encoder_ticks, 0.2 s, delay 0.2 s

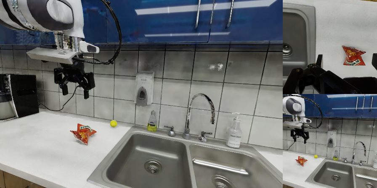R joints 6 -36 -2 -153 5 128 -7, 397 43 322, 18 10 -98, -12 99 8, 87. Camera 16 -326 425, 95 26 -16, 27 -96 6
2113,1641,2028,311,2103,3503,1970,87

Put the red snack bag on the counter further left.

2128,1733,2045,324,2106,3566,1976,87
